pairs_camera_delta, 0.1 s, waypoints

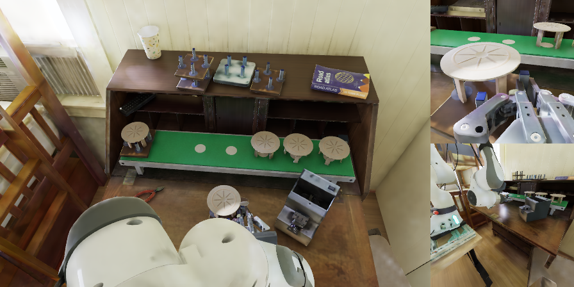R 89 213 884, -7 -60 80, 100 -8 2, 13. Camera 947, -4 -63 -77

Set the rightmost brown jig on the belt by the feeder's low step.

position x=+23 y=+34 z=-25 rotation rx=+0.8 ry=+1.8 rz=+3.0 grip=-13
